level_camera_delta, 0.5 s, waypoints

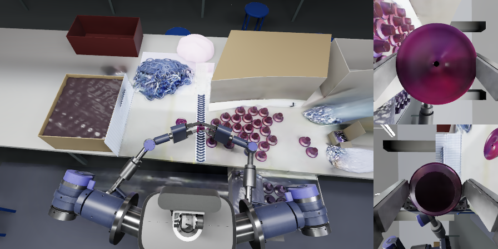R 109 1108 614, -90 0 43, 1 100 1, 63. L 75 1107 615, 93 0 37, 0 -100 0, 77. Camera 1314, 1 87 50, 100 -1 0

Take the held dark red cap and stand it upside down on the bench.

R595505488499498469501 L456517504508506526495
